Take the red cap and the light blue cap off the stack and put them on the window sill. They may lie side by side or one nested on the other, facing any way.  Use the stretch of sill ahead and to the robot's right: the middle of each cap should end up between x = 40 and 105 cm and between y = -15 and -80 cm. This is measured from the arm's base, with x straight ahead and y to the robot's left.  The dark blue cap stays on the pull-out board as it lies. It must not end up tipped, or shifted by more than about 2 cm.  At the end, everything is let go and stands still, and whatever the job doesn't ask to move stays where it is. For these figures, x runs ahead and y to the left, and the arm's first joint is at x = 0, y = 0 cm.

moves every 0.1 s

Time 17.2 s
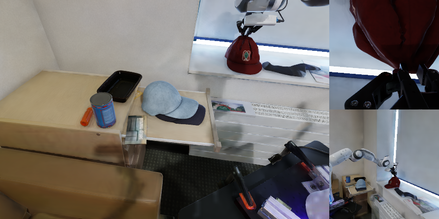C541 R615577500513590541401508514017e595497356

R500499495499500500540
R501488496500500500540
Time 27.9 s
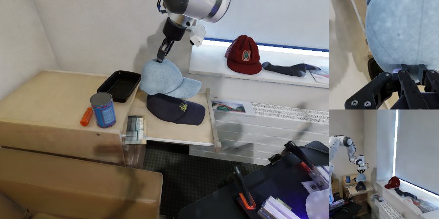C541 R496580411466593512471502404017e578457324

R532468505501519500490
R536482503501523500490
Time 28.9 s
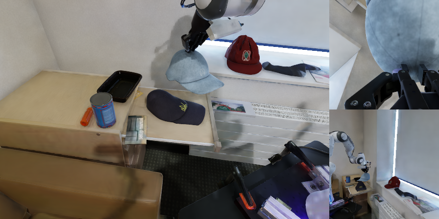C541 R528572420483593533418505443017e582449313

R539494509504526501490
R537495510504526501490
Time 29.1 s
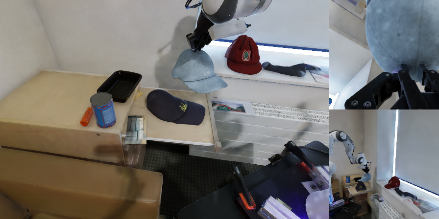C541 R535571422489593536411507455017e582449311

R536496511504526502490
R533496513504526502490
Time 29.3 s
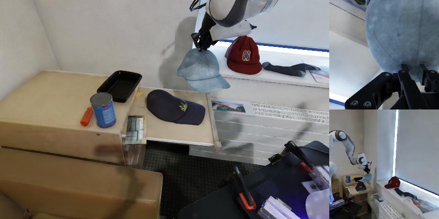C541 R541571424494592538405507468017e582448311

R531496515504526502490
R529496517503525501490
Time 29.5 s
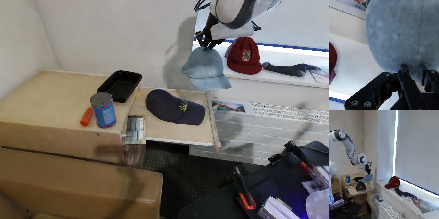C541 R547571426499591540402507482017e582448310

R527498519503525501490
R526500523502525500490
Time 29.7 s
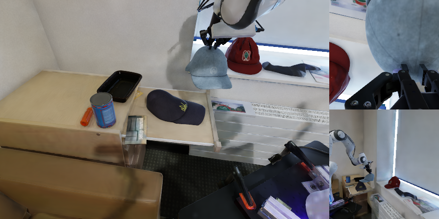C541 R552570427503591541400505496017e581448310

R524500529503526499490
R524501539502523498490
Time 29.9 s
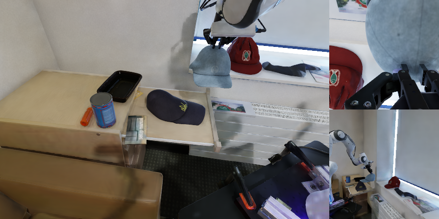C541 R556570429507591541400505506017e581449310

R525501547503520498490
R527502565502513498490
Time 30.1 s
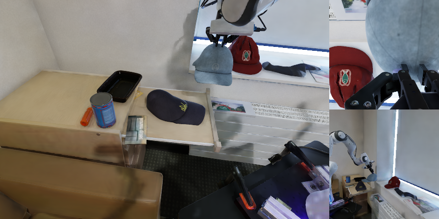C541 R561569435513590541402505520017e579451313

R529504580501507498490
R524506594
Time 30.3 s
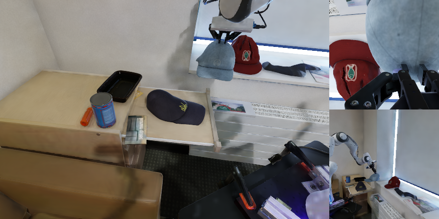C541 R567568445515590541403505525017e577454319

R517509602
R507512606
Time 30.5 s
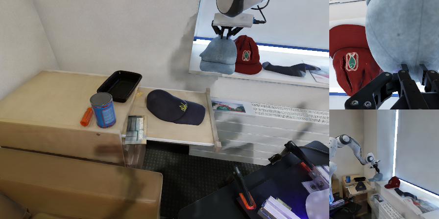C541 R572568458517590541404506527017e577460327

R499515608500497499490
R494517606499496500490
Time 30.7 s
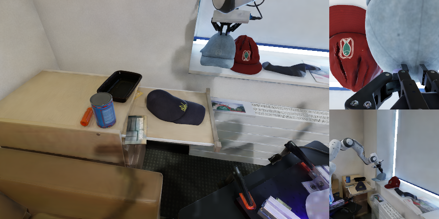C541 R574568471518590541404507527017e577468335

R492519601499496500490
R490519576499496501490
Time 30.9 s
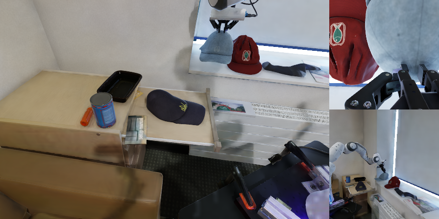C541 R575569480518590540404508527017e577476342

R488527565500496501490
R487536557500495502490
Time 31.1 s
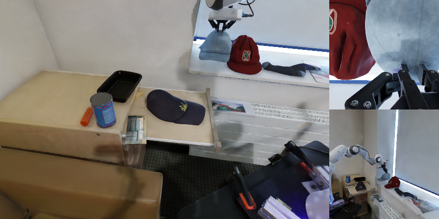C541 R576571491519590540404508528017e579488349

R486543544500495502490
R487548534500495502490
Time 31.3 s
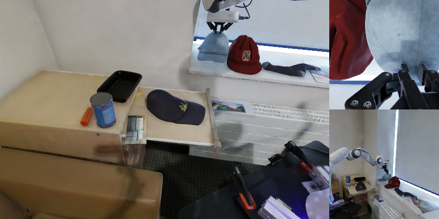C541 R576576497519590540404508528017e580497353

R487543522500495502490
R486534514500495502490
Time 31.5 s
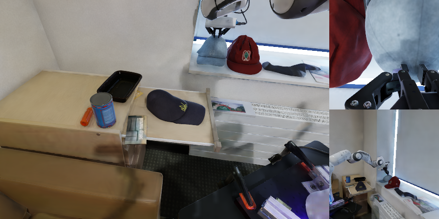C541 R576582499520589540404509527017e581504356

R486521509500496503490
R486512506500496503490
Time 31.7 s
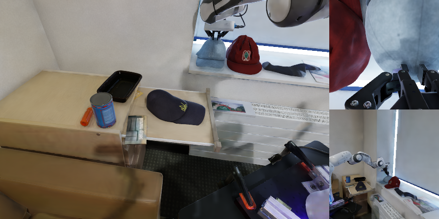C541 R575584500520589541404509527017e581508356

R488507504499496503490
R489507502499497503490
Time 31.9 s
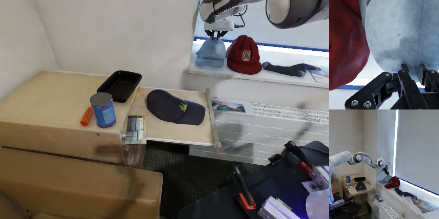C541 R575584501519589541404509526017e581508357

R489509501499497503490
R489511500498497503490
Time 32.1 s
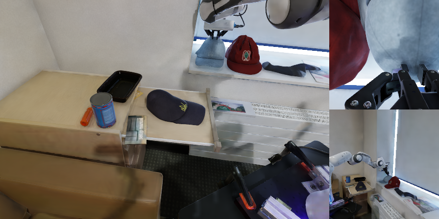C541 R574584501518589541404508526017e581509357

R491510500498497502490
R494507501499497501490
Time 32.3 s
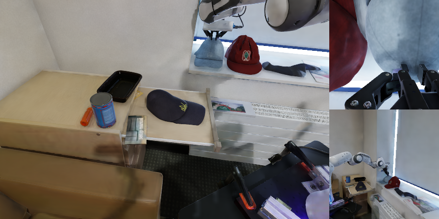C541 R573585501517590541403507525017e581510357

R497505500
R498505499
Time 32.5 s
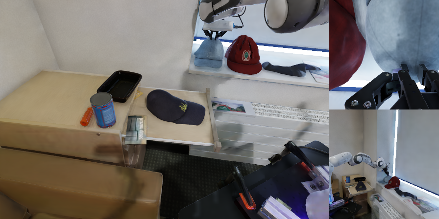C541 R573585501516590541403507524017e582511357

R498505498
R498505498
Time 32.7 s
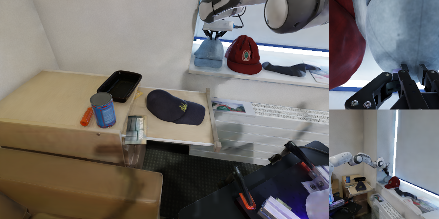C541 R573585502516590541403507524017e582511357

R498505498
R498505498
R498504498
R498504498
R498504498
R498504498
R498504498500500501540
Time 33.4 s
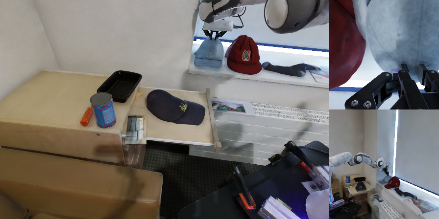C541 R573585502516590541403507524017e582511357

R498504498500500501540
R498499495500500501540
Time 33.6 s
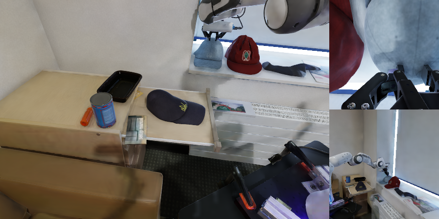C541 R572586501515590541403506523032e582511357

R501489495500500500540
R500478486500500499540
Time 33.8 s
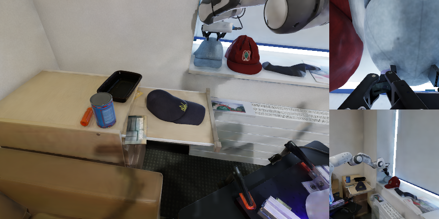C541 R572586502515590541403506523046e582511357

R499467479499501499540
R498452467499501499531
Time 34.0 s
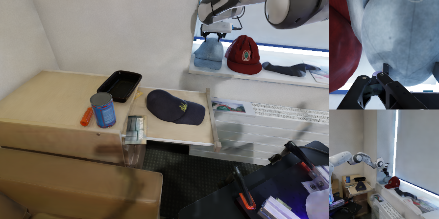C541 R570586500514590541403505522069e580507356

R500438456499501499521
R504434444500502498512
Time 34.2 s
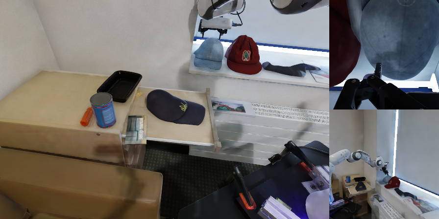C541 R567579497513590542402504522085e578498353

R507436434
R511449431498503498500
